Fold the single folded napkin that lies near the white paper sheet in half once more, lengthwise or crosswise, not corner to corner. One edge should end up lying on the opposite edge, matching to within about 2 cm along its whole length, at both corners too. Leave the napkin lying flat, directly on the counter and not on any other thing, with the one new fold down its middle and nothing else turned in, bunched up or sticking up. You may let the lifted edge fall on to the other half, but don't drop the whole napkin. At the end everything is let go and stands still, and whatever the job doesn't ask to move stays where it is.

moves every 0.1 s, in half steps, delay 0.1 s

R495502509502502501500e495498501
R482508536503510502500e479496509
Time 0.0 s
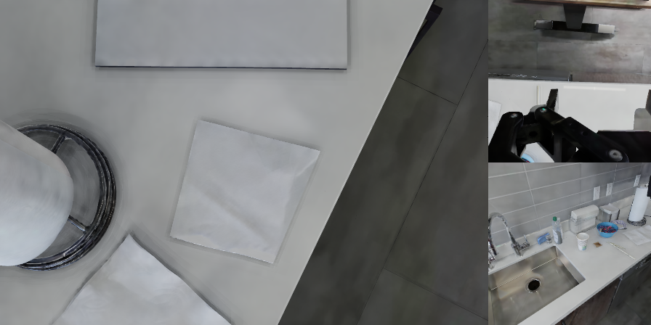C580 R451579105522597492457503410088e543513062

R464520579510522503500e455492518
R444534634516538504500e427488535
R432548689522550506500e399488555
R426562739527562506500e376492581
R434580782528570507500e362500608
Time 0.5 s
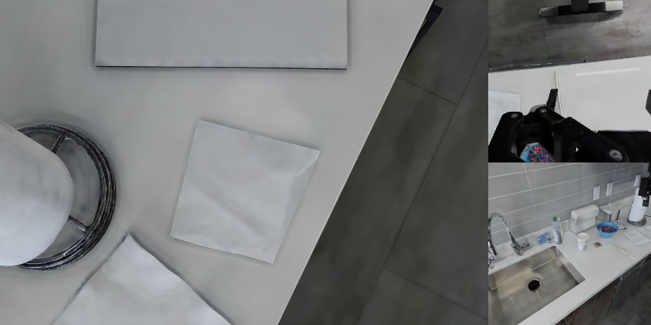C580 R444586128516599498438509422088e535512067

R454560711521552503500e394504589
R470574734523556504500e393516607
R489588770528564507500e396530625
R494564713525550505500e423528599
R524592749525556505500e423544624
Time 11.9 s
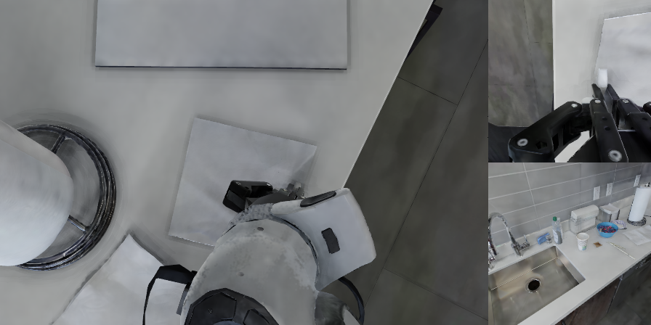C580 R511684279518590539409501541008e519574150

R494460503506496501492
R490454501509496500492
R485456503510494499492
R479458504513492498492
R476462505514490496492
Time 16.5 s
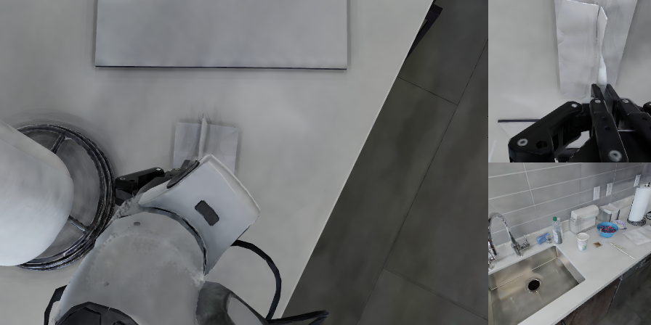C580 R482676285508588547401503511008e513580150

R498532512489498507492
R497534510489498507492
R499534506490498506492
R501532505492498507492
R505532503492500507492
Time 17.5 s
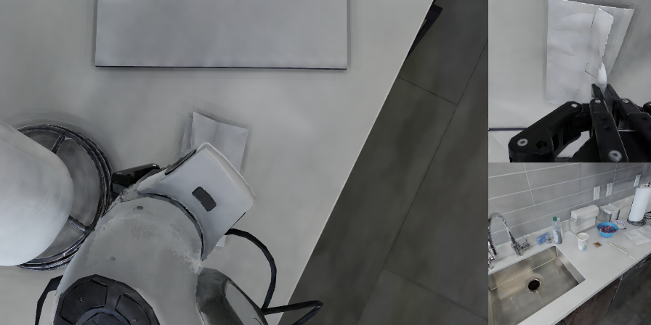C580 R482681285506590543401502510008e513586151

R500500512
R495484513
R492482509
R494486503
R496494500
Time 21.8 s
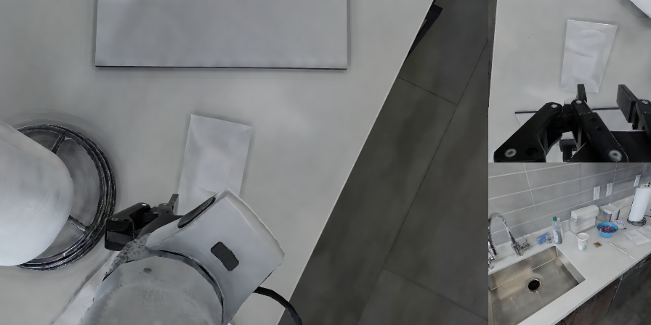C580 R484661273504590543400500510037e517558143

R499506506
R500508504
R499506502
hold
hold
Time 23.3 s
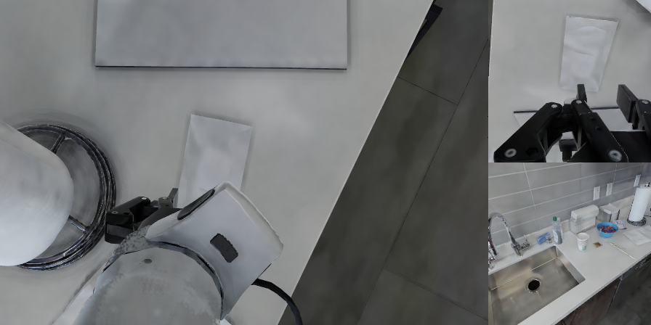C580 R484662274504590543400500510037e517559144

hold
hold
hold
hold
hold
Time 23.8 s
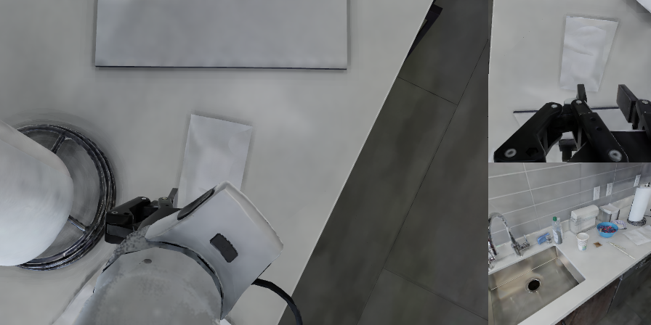C580 R484662274504590543400500510037e517559144

hold
hold
hold
hold
hold
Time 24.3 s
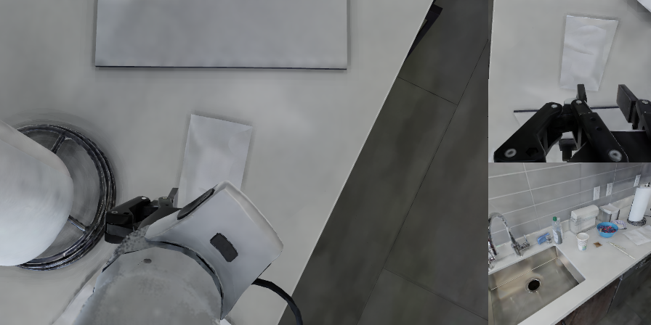C580 R484661274505590543400500510037e517559144

done
